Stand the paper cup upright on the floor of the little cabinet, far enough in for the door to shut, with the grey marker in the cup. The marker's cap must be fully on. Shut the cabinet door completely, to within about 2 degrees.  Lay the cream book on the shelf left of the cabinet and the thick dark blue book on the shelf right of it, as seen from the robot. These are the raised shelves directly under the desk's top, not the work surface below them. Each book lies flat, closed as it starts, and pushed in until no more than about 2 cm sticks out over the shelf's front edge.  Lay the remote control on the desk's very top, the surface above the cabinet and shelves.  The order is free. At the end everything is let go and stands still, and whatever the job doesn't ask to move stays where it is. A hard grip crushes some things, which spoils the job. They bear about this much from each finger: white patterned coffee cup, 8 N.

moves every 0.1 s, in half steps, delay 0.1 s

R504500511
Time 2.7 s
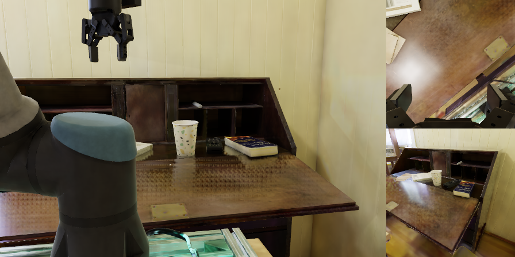C510 R450495441501600498585499448085

R517504542502494501500
R537510587504488501500
R562522630509482502500
R585534665512478502500
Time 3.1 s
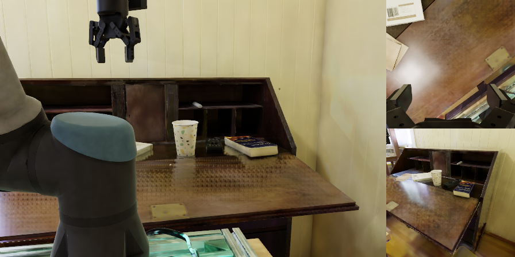C510 R454495450500600500588500452085

R608552688512474502500
R629572700513472500500
R647592699513470497500
R660610690514470496500
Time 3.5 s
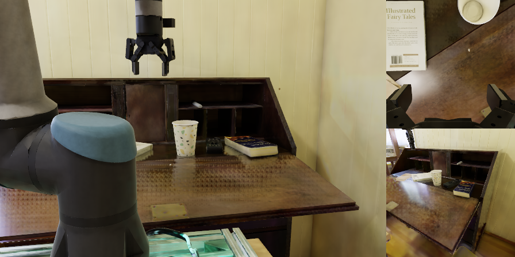C510 R474505484499600508594504467085

R664624672512470494500
R659632647512472494500
R646630621511474496500
R625618591509478495500
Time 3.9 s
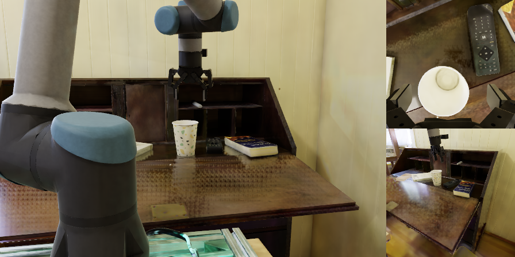C510 R502527514500599517599502485085

R598596564507484495500
R559564535503490497500
R526530516
R506510502
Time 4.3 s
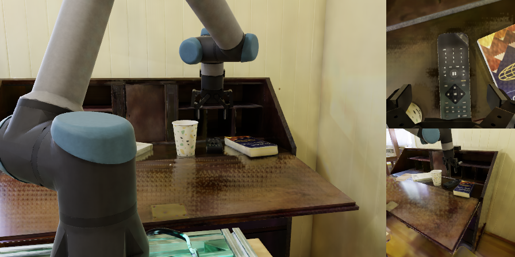C510 R518542525501598521600500494085

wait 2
R498504499
R498504499
hold
R500514500500498500487
R502526501500498500487
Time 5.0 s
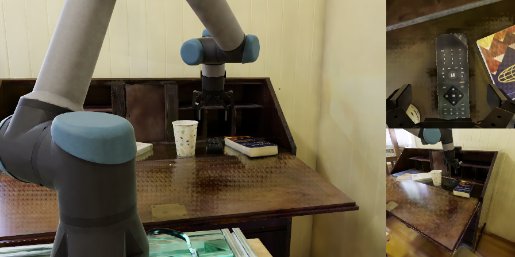C510 R519542526501598521600500495085

R503536500500498500488
R501538498
R501538498
R501540498499498502500
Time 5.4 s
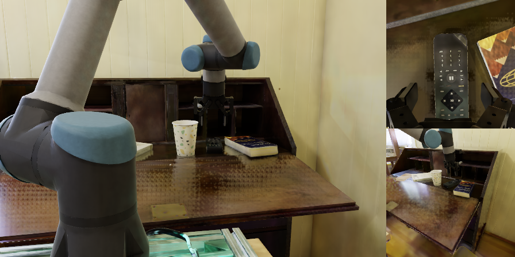C510 R520547526501598521600500496072

R503540497
R501536496
R500534497
R498536496
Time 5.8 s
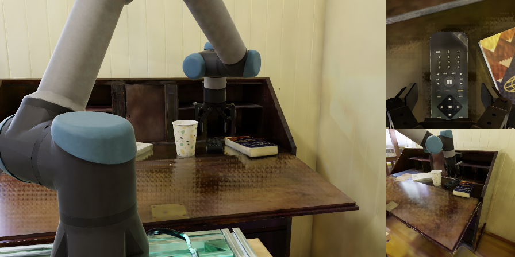C510 R520553527501598521600500496072

R498540496500498500500
R498540496
R498540496
R499540494
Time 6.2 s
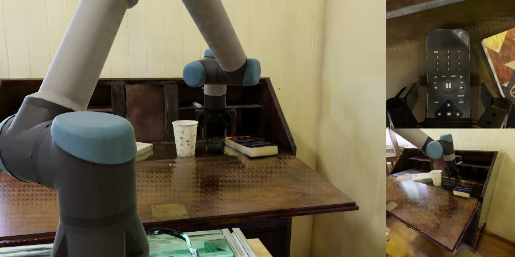C510 R521558527501598522600500497072

R499542494
R499536494
R497524495
R497512495
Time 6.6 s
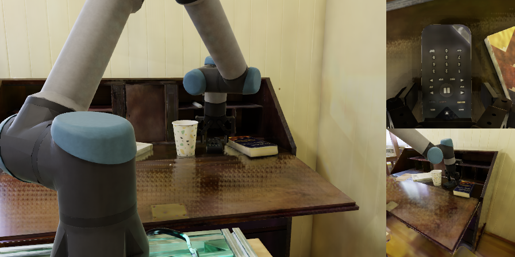C510 R521564527501598522600500497072

R497506495
R497506495
R497506495
R497506495
R498504496499498502460
R498502499499498502460
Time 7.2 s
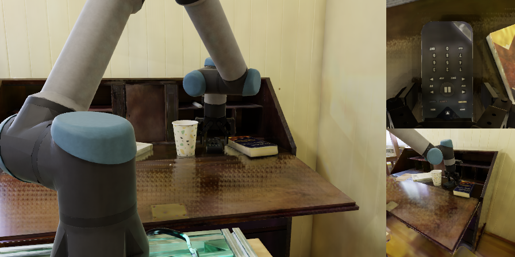C510 R521565526500598521600500497072

R498502499500500500460
R502500501500500500460
R502500501500500500460
R500500500500500500460
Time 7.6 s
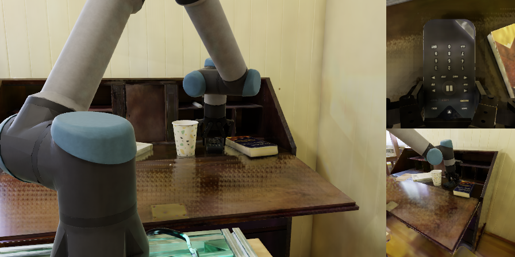C510 R520565526500598521600500498052

R500500500500500500460
hold
hold
hold
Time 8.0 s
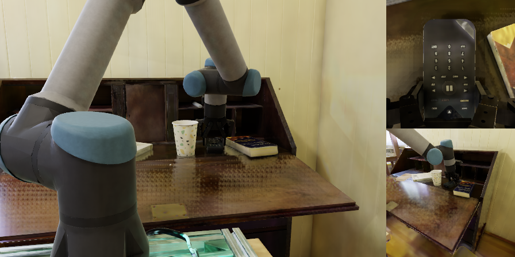C510 R521565526500598521600500498052

hold
R500454500
R500408500
R500368503
R502364504
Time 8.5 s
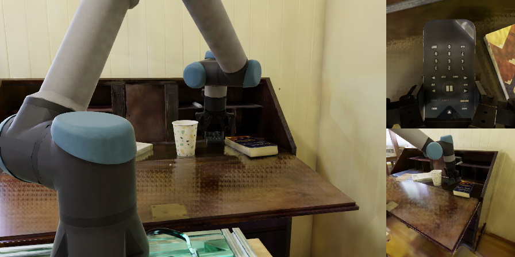C510 R520557526499598520600501498052

R502362504
R502362504
R502360507
R502360507
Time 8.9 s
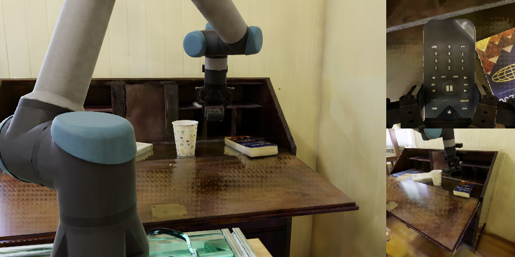C510 R520534526499598520600501498052

R500360513
R498360519
R495362535
R493366543
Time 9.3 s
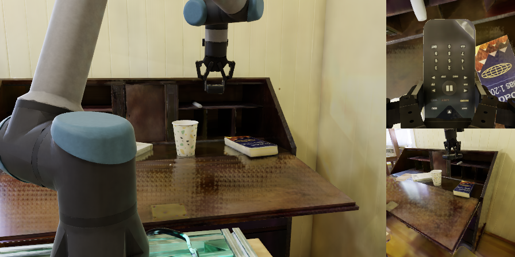C510 R520512528499598520600501498052

R489372555
R486380561
R490424544
R495464522
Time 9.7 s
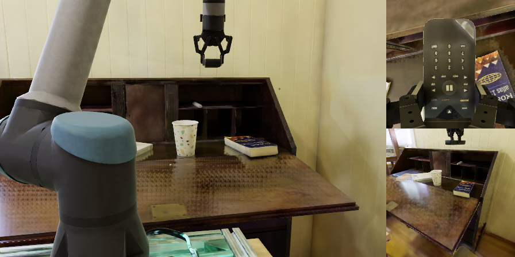C510 R518491537499598520600501498052

R500494503
R502494501
R502494501
R502494501
R500494500
R500496500
R500496500
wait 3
R478498521500498500490
R418504570500492500490
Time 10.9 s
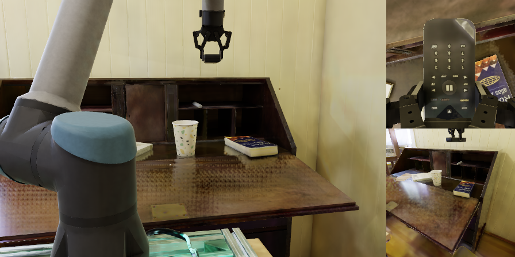C510 R518488539500598521600501498052

R331514628498486499490
R252530659498482499490
R319526608500488500490
R309534589499486502490
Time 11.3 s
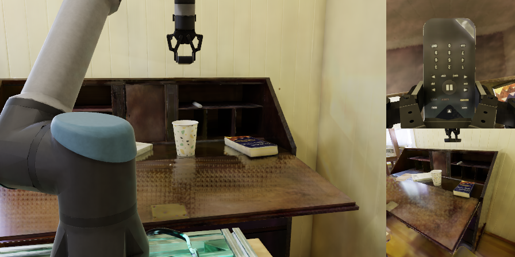C510 R488490560499598521600500506052

R314534570499488502490
R301536570497486500490
R402524529
R474514507
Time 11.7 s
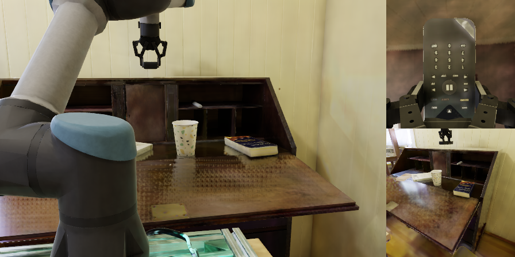C510 R457494572497598521599500514052

R499510502
R500510500
R500510500
R500510500
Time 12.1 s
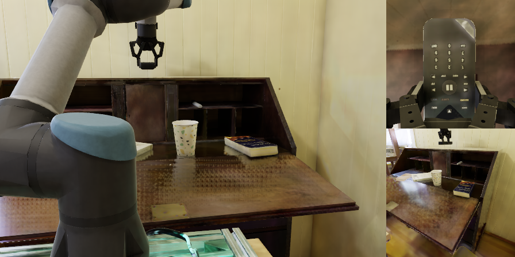C510 R455495572497598520599500514052

R500506500
R500504500
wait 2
R500514500
R500526500
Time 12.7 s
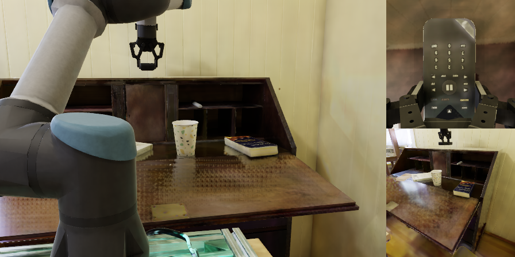C510 R455495572497598520599500514052

R500534500
R498526499
R500512497
hold
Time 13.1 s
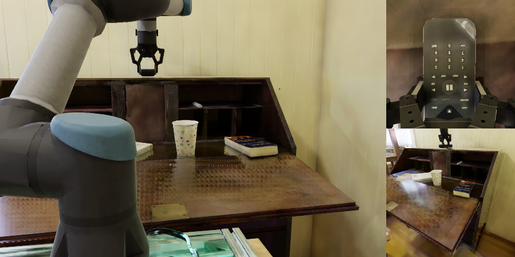C510 R455501573497598520599500514052

R500494497
R500496497
R500496497503500500520
R500496500503500500520
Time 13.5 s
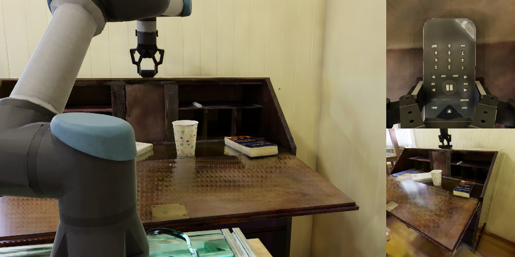C510 R455501572497598520599500514052

R500496500500500500520
R500498500500500500515
hold
hold
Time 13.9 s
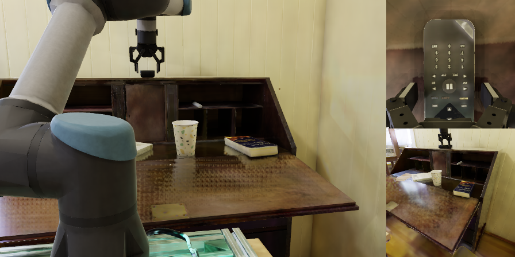C510 R455501572497598520599500514072

hold
hold
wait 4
R506466474504500501513
R511430445507498503513
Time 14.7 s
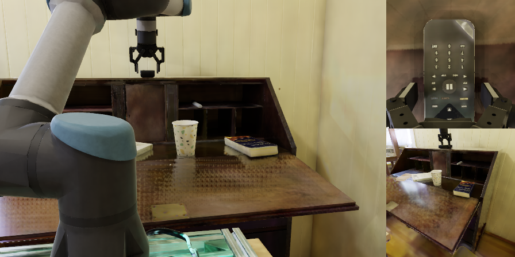C510 R455501572497598521599500514072

R516418423522494505512
R516430420532492508500
R517444419541490510500
R517440419542490511500
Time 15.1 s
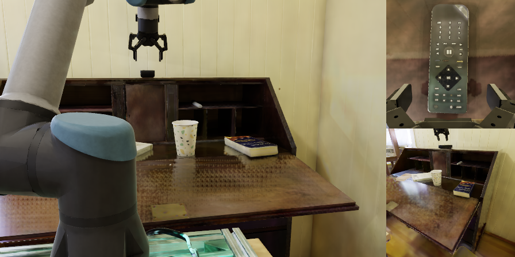C510 R458489560493594534598501518085

R517442419542490511500
R516442417541490510500
R517444416541490510500
R517444416541490510500
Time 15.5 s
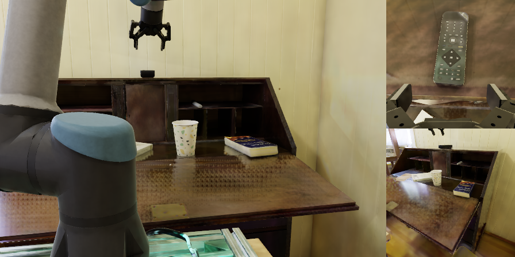C510 R461479546484581556597503524085

R517444416542490511500
R516444417541490510500
R514446416541490510500
R514446416541492510500
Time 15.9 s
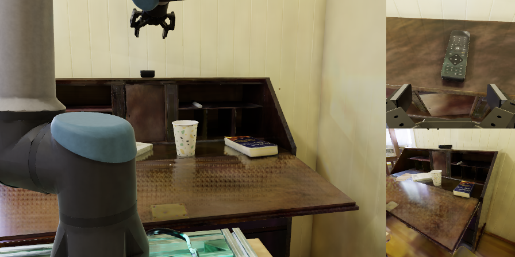C510 R464469531475562574595502531085

R510466444526494506500
R506486474512498502500
hold
hold
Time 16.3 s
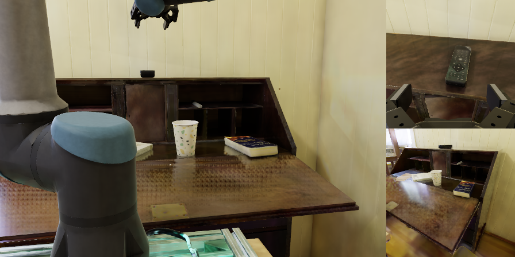C510 R466463523471550581594500534085

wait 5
R503504505
R519518521503500503500
R543538545506502502500
R569558567509504505500
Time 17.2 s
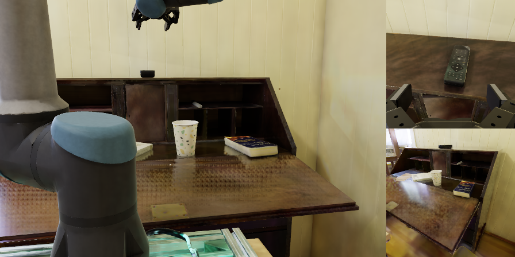C510 R468465525470549582594500534085

R587582581512506504500
R600600584515506507500
R608616580516506505500
R611630570516506505500
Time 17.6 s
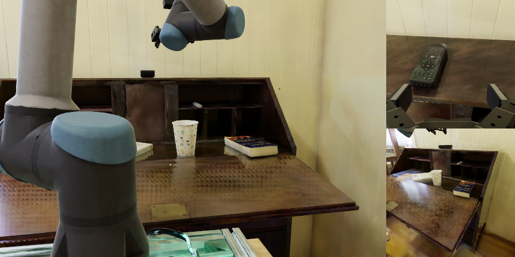C510 R482480538472542586595501531085

R607640556515506504500
R598644541515506504500
R585640525515504504500
R572630512513504503500
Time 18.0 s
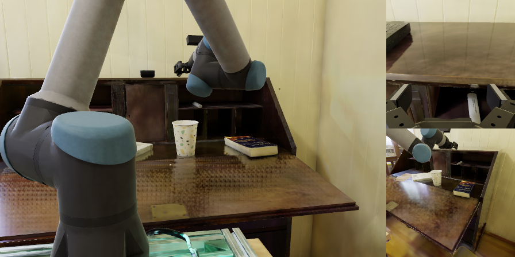C510 R500505547474533591596501528085

R557612503512502502500
R542586498507502501500
R527554499
R514524501
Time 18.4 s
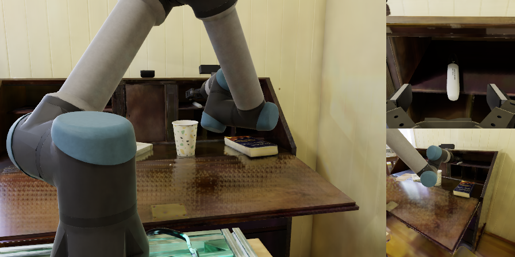C510 R510524547475527593596500526085

R507506503
R505500504
R503500503
R503498503
hold
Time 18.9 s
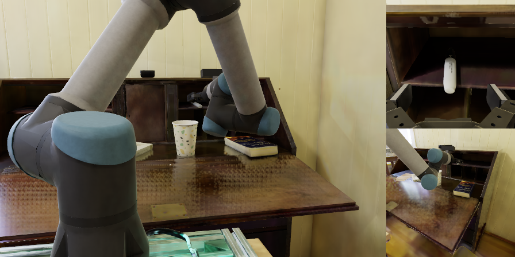C510 R511526547475527593597500526085

hold
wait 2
R498504512502500501460
R494508523502500501460
R490510531502500501460
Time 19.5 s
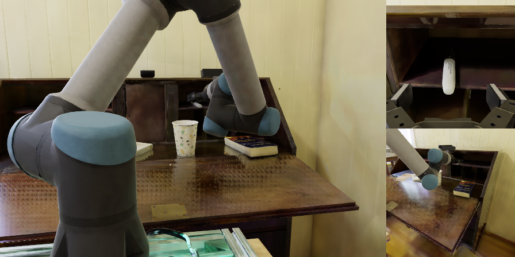C510 R511526547475526593597500526084

R488510531500500500472
R489510530500500500486
R491506524
R492506522
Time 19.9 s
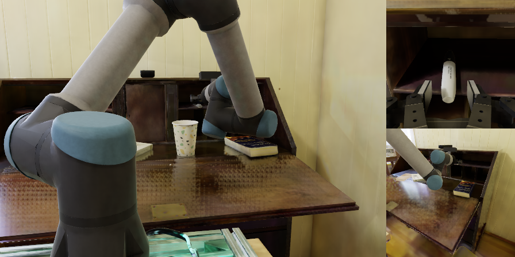C510 R509528554475526593597501526042

R491506526
R489508532
R489508532
R489508532
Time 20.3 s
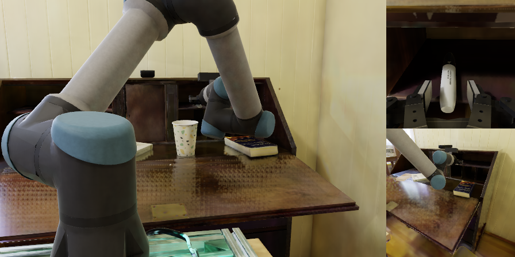C510 R508529558475526593597500526042

R491506524
R493504512
R496502502
hold
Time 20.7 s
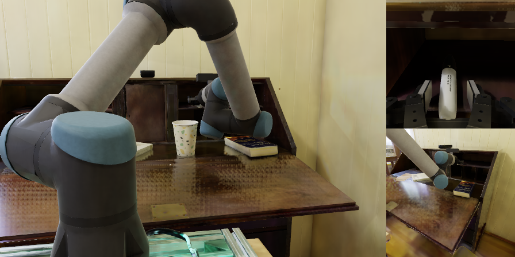C510 R507530562475526593597500526042

hold
R497502500500500500460
R499500502500500500460
R500500500500500500460
R500500500500500500473
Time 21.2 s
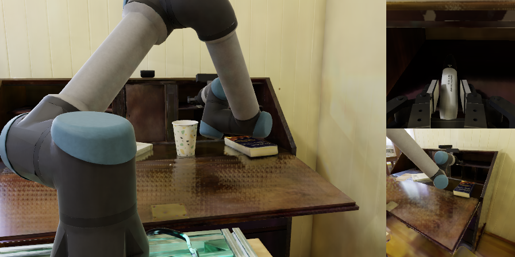C510 R507530562475526593597500526023

R500500500500500500481
R500500500500500500481
R500500500500500500481
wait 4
R507474472493500497490
R513448446485500496490
R518430417477500494490
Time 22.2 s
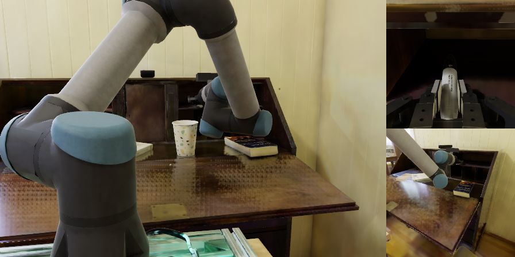C510 R507528560475528593597500526019

R521432411475500493490
R521436404472500490490
R523436405472500490490
R521438404471500492490
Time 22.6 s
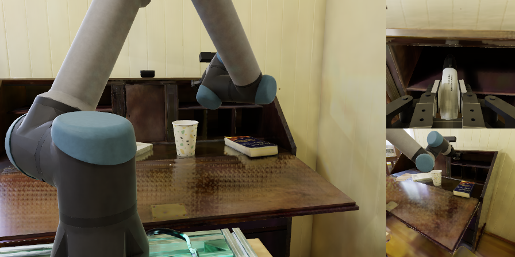C510 R511517544476544587597500526019

R521440404471500492490
R513460436481500495490
R506482471493500497490
hold
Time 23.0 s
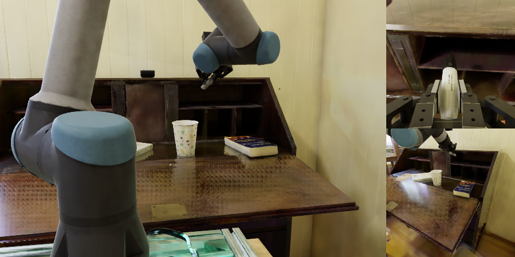C510 R514508530479558579596500526019

hold
hold
hold
hold
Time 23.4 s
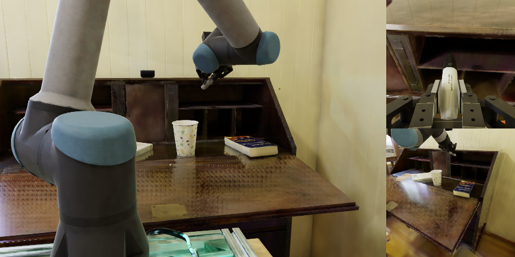C510 R514508530479558579596500526019

hold
hold
R499504502494500498490
R496510502487500494490
R492514501479498491490
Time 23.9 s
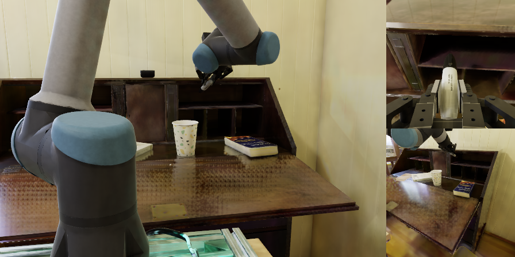C510 R514509530479559578597500526019

R488514498473494486490
R485514493468490482490
R479512485462488480490
R473508476461486478490
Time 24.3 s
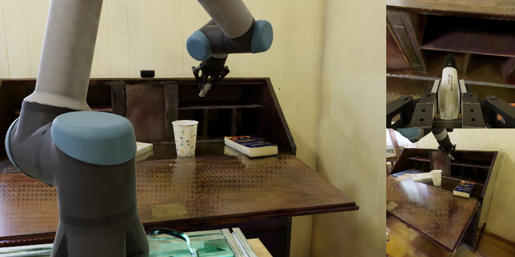C510 R512513529482574565595497530019

R469502465456482477490
R468496454458476476490
R467486445455474476490
R467478439456472477490
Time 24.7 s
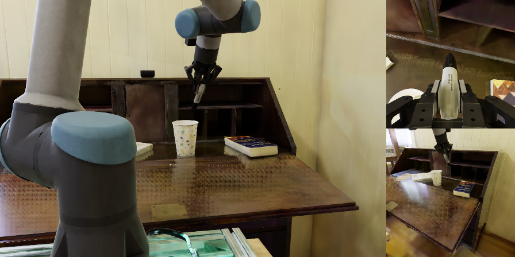C510 R506515521487591540590495542019

R469472436458472479490
R472468436462472480490
R477464440468474482490
R482464449473478486490
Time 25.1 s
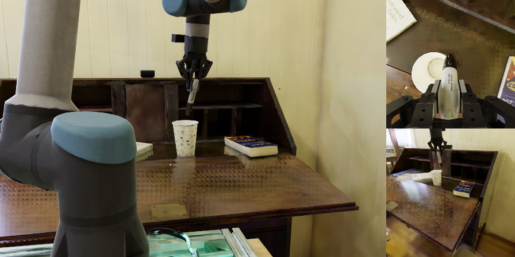C510 R501512509494599512581498558019

R487468461480482489490
R492476478488488493490
R496484492495494496490
R499488502
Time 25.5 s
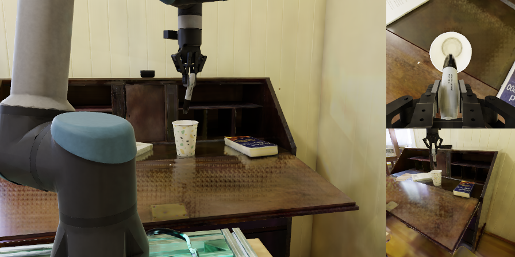C510 R498509502499600500575501566019

R501490506
R501492506
R501494506
R502494504
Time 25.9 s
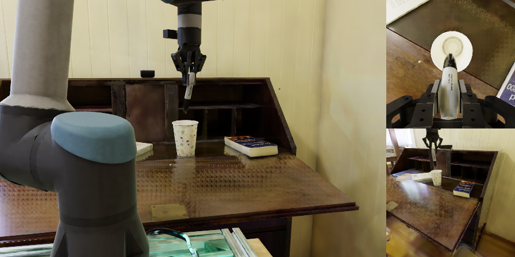C510 R498508502499600499575501566019

R500496503
hold
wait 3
R499512502
R499524502
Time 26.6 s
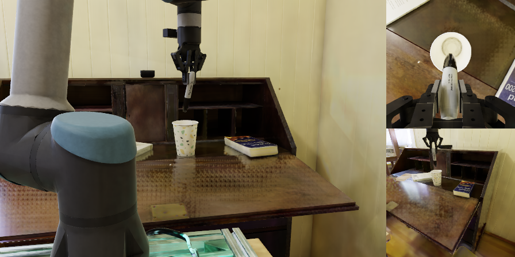C510 R498507502500600500575500567019

R499534502
R497538500
R497540500
R496542499
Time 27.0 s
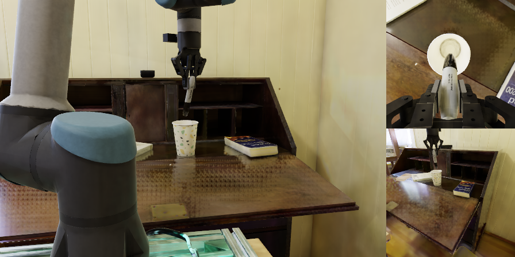C510 R498512503500600501575500567019

R496542499
R495532496
R497532497
R495534496
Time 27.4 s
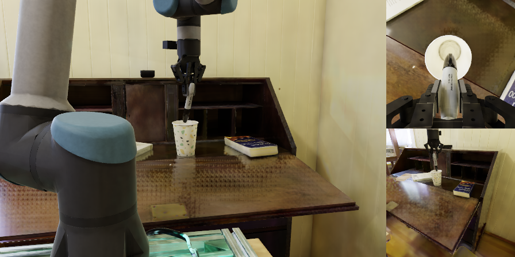C510 R498517504500600501575500567019

R494542498
R493542499
R493544499
R494544498
